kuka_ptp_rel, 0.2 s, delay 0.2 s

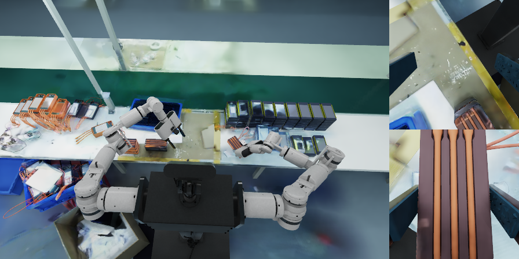R joints -35 43 18 -108 51 62 29, 447 -293 72, 43 27 -86, 54 -84 0, 67. L joints -150 -88 154 -62 -81 86 70, 441 101 159, -28 -42 -86, -84 54 1, 93. Camera -181 -25 1349, 51 2 -86, 4 -100 0

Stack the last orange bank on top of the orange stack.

R: GRIP(26.7)
L: PTP_REL {A1 0.03, A2 0.10, A3 0.00, A4 0.00, A5 -0.04, A6 -0.03, A7 0.00}
L: GRIP(94.0)
